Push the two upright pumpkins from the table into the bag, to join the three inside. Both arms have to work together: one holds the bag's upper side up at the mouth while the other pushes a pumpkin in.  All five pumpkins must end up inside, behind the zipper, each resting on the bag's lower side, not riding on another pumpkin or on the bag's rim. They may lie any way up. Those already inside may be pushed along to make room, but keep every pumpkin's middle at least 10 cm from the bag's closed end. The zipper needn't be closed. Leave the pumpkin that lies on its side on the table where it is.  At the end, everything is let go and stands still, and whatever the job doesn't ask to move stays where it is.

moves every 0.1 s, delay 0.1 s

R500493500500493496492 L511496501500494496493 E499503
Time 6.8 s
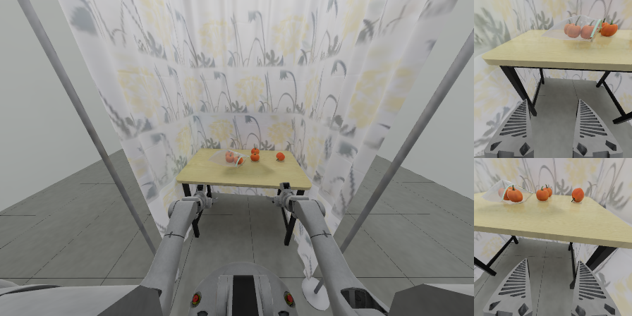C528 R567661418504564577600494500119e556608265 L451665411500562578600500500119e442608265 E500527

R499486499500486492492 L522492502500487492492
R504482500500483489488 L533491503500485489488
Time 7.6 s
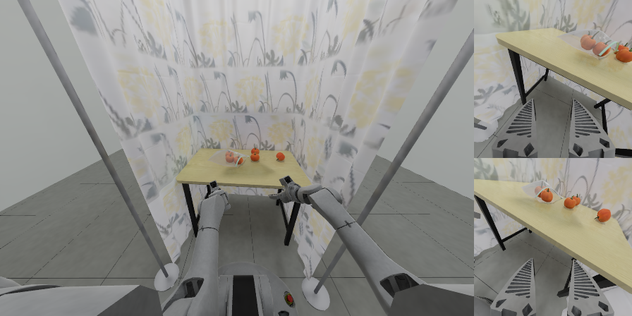C528 R563649417485566574585470543088e585604269 L473661413484562576588473540087e469605268 E500527

R505478504502483488493 L537495505503486489492
R506478505502484489489 L535495505504486490487
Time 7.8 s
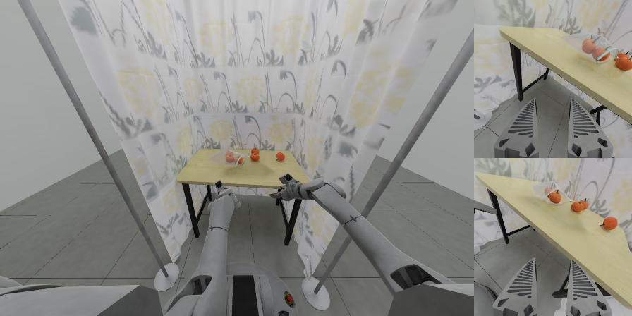C528 R562646417481566572577464553080e592601271 L481660414481562576581466548079e471603270 E500527

R505480504501484489493 L535495504505486489492
R506485505501490493500 L522497502503491493500
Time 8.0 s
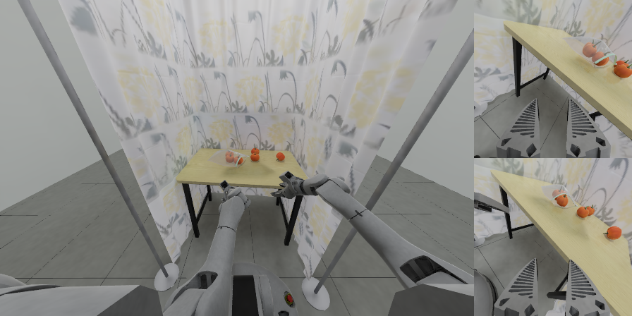C528 R562642418477568570566458562072e598597274 L489659414478561576572457555069e473602274 E500527

R506486505502491493493 L521496502503492494490
R502487503501488492493 L530495502504490492490e503490521
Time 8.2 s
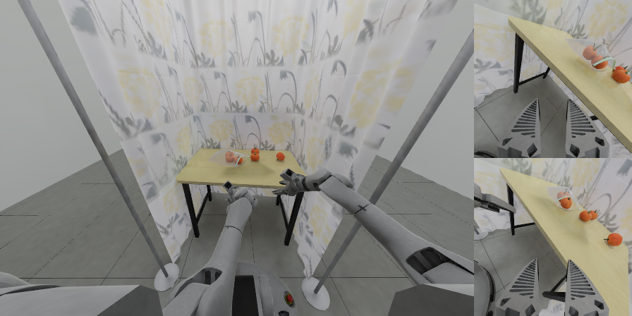C528 R562640418476568569562456565070e601594275 L493659415477561576568455557064e473600276 E500527

R503487503501489493500 L527496501504491492495
R505485505502491493493 L522495501504493493488
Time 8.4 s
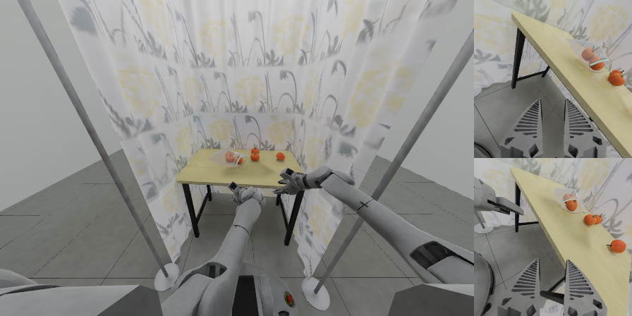C528 R562638418473569567554453570065e604592276 L499658415475560576562449560058e474598279 E500527

R502487503501489493493 L532493499505494491488
R502486504501489493500 L533493498505493491494
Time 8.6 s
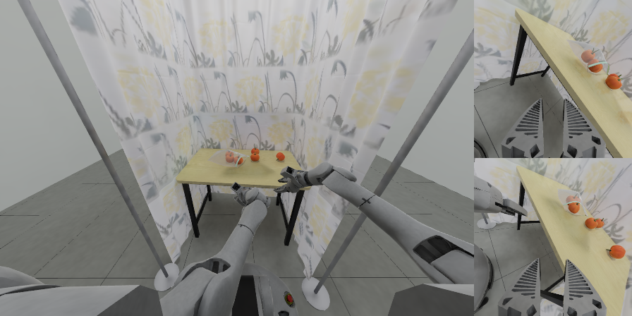C528 R561637417471570565547451574058e606589278 L506657414476559577556443560044e476596283 E500527

R504485505501489492500 L531492496505494492488e507484520
R502486504501489492500 L531490496505496492488
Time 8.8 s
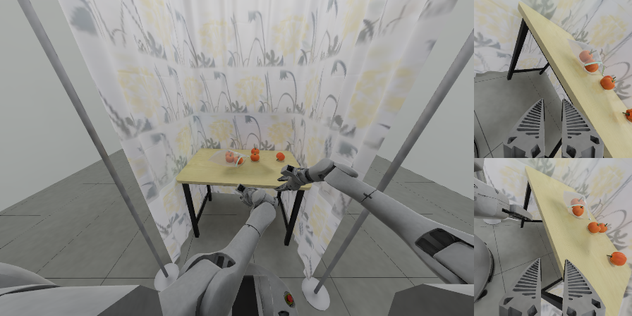C528 R561635417470572563538449577058e608586280 L514656413477558578550438560038e478593286 E500527

R503485505501489492500 L529490495505497492494
R503485505501489493500 L530489492505499491500
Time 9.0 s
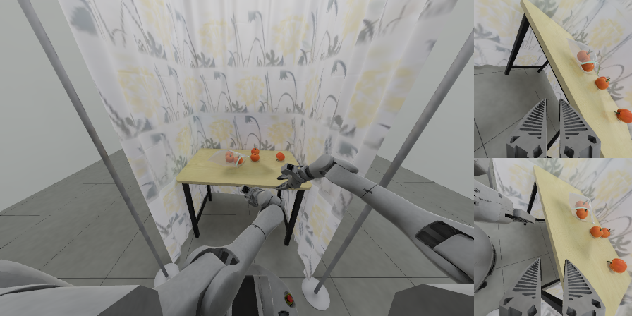C528 R560632418468574560527447580058e609583284 L522653412480556580544432559031e480590288 E500527

R503484506502489493500 L530487489505500491500
R502485505502489492500 L532489485505501491500
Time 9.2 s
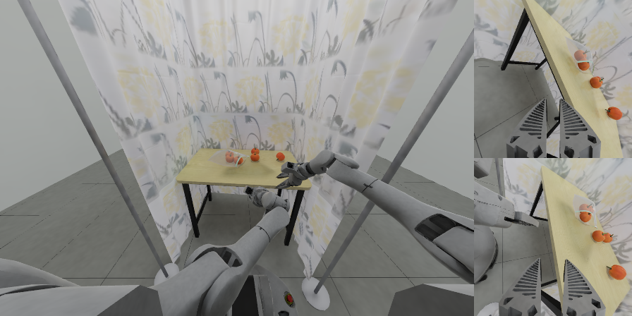C528 R560630418468574559521445581058e610581285 L527651410483555582541429557031e481590287 E500527

R501486505501489492500 L529489482504503491500
R502486505501488493500 L527488479503505491500
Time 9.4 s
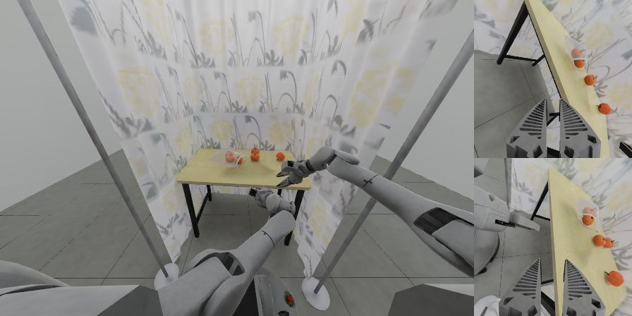C528 R559628418467576555509444582058e610578289 L535647407489552585537423552031e480593283 E500527

R502485506501489493500 L526490477503506491500e487517483
R502486506501489492500 L524491474503507491500e481518483
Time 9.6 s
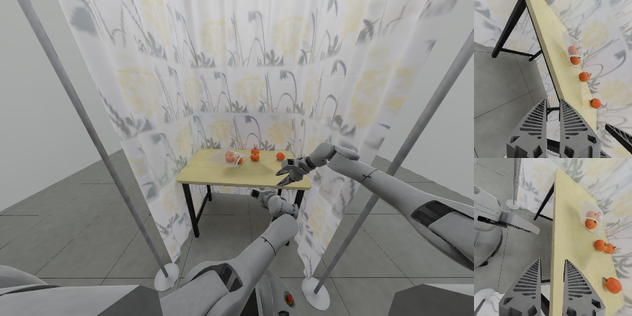C528 R560627418466578553502444583058e610576291 L540645403495551586535420550031e478596280 E500527

R500485506501488493500e502480517 L515488475503507492500
R499485506501488493500e502479517 L515489473502508492500
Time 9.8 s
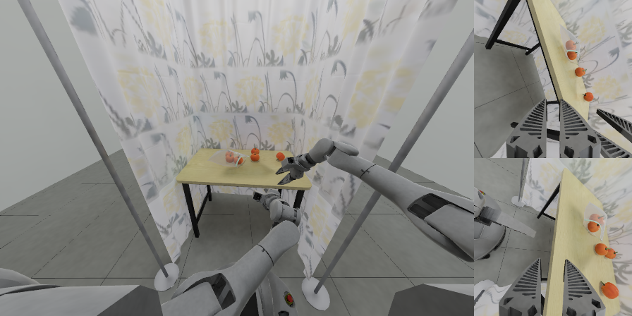C528 R559626418466580550492444583058e610573294 L543642398502549587532417546031e475599277 E500527

R502480508502489493500 L515489470501510492500
R501482508502489493500 L513489470501510493500
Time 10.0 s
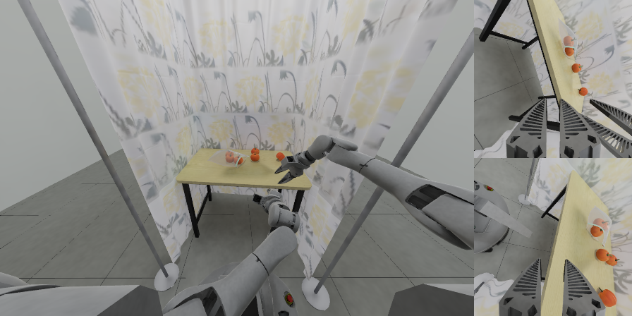C528 R559623419466581548483444581058e610570297 L547639393511548587530415543031e470603272 E500527

R499487507501490493500 L510490473501509494500
R498491505501493496500e500484512 L506495483500506496500
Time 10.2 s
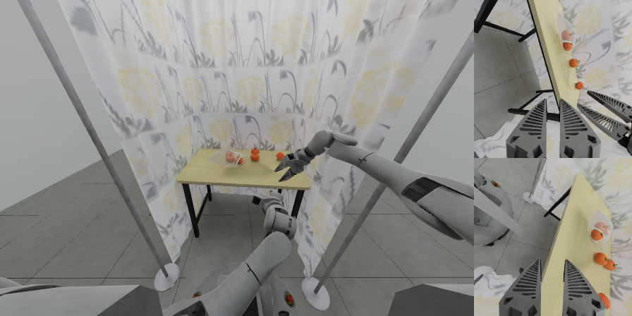C528 R559621419467582546475445580058e609567300 L549636388518546587529413540031e465605268 E500527

R498492505501494497500e501484509 L504496486500505497500
R502489507501495497500 L504495486500505497500
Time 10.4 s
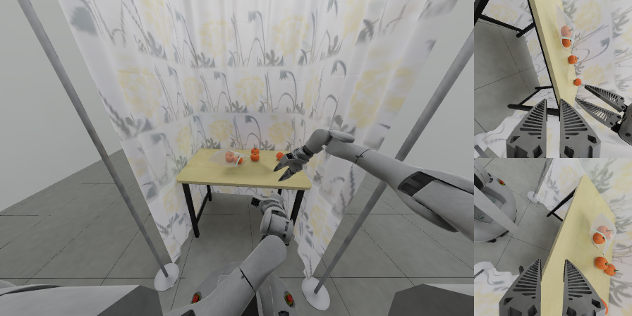C528 R558621420467583545470446578058e608565302 L550635385522546586528412539031e462607266 E500527

R499490506501495497500 L504495486500505497500
R497495504500496497500 L504496488500504497500
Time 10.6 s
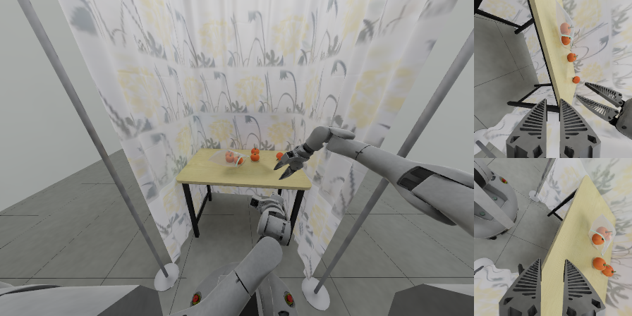C528 R558620421466583544467446577058e608563304 L550634383526545585527412538031e460608264 E500527

R498497503500496497500e501488506 L503497490500503498500
R499497502500497498500e503487504 L502498492500503498500e497503488
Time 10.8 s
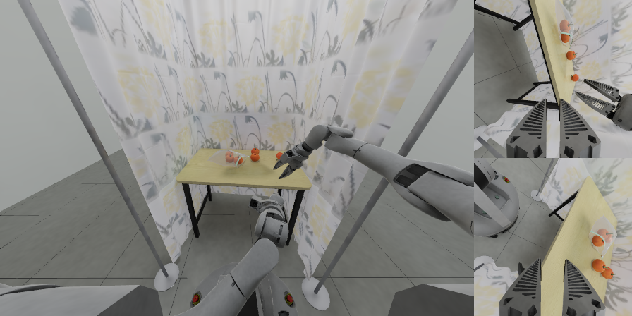C528 R557621420467585542463448577058e607561305 L551633381528544585527411538031e458608263 E500527

R501490505502498499500 L503499493500503499500e498503488
R500493504 L503500493499502499500
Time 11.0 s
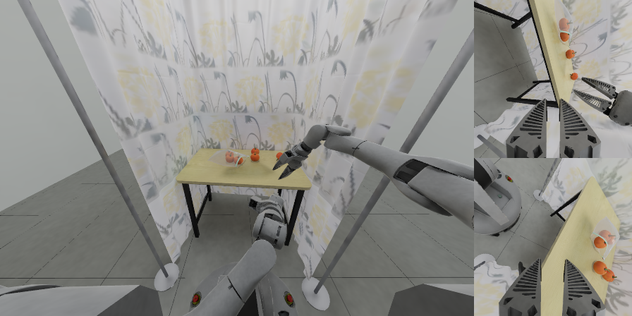C528 R557619421467584543462447576058e607560306 L551633380531544584527411537031e457609261 E500527

R500498501500498499500 L502498494500502499500
R500499501500497498500e501490504 L500498495500502498500
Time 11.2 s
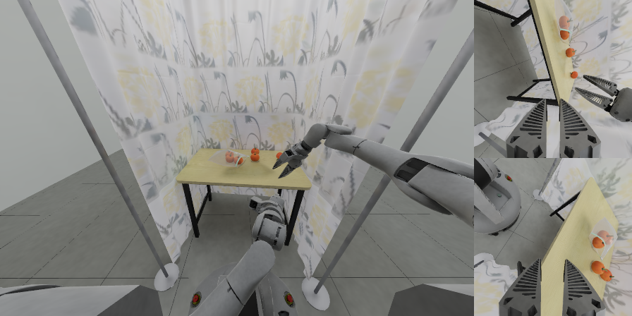C528 R557620421468585542460448575058e607559306 L552632378532544584526411536031e456609259 E500527

R499498501e502489503 L500499496
R500492504 L500500498
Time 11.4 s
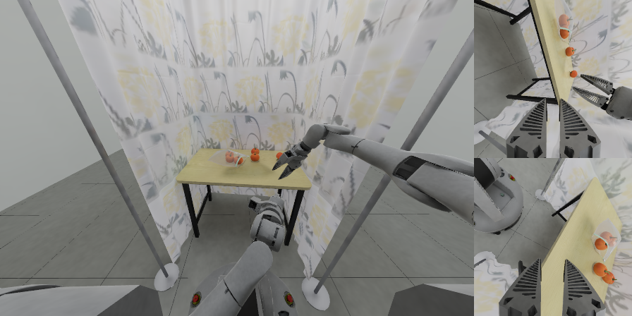C528 R557620421468585541459448575058e607557307 L552631378533543584526410536031e456609259 E500527

R501495503
hold
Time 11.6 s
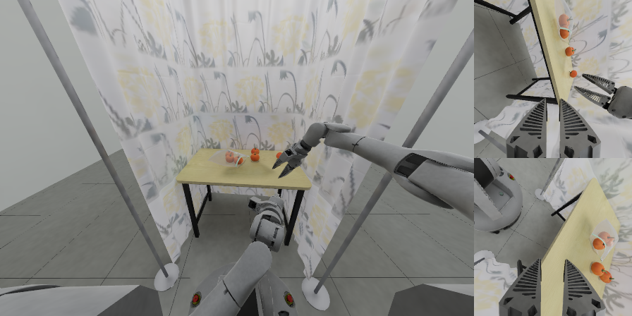C528 R557619422468585542459448575058e608557307 L552631378533543584526410536031e456609259 E500527

hold
hold
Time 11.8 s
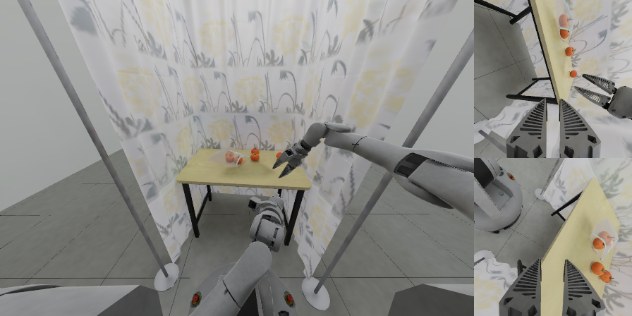C528 R557618422468585542459447574058e608556307 L552632377533544584526410536031e456609259 E500527

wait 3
B505501501
B510502500
B514503500
B518504500
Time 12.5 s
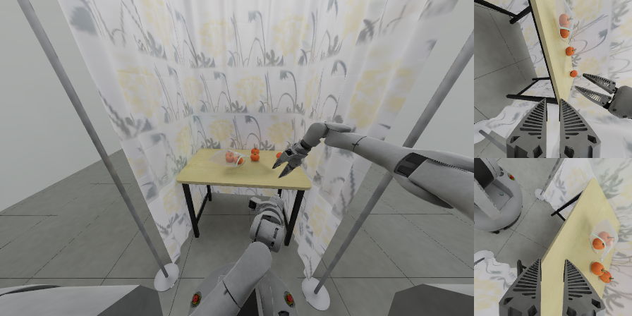C528 R557618423468585542459448574058e608556308 L552632379533544584526410536031e456609260 E500527

B520504500
B521505500
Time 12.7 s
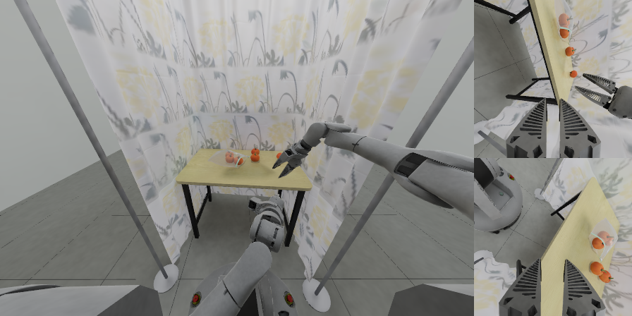C527 R556613424467585542458447574058e607551310 L551626380533544584525410537031e456604261 E500527

B522505499
B522505499
